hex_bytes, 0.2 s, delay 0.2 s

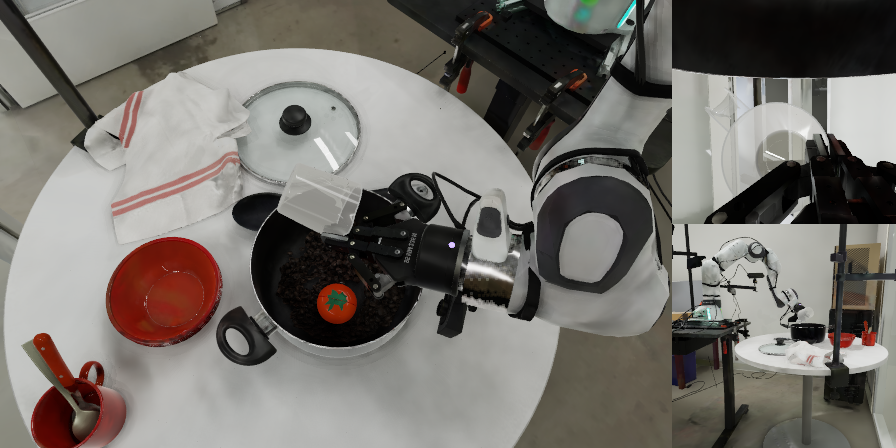R -4 491 235, -92 23 32, -34 -2 -94, 6. Camera 663, 0 89 46, 100 0 0

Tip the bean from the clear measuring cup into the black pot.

7FE7F8807800800800FFE
